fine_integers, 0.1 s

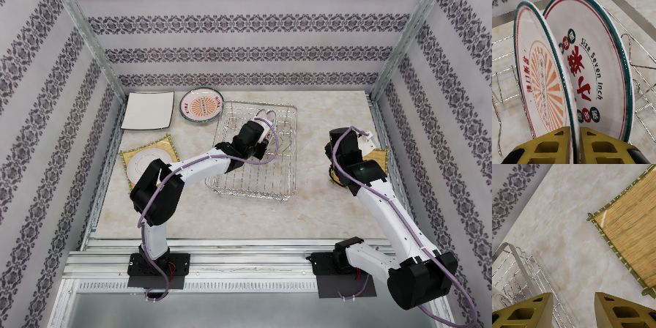R 309 -285 225, 73 -23 -64, -63 -59 -51, 27. L 410 -40 140, 71 -38 -60, -52 -85 -8, 4. Camera -159 6 956, 50 1 -87, 0 -100 -1
30878,-28492,22510,-23528,13148,-12323,2720,40972,-4007,13952,25436,-7761,13082,387

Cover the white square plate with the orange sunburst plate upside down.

30867,-28497,22495,-23532,13152,-12321,2820,40289,-4294,17715,25374,-7425,12936,0
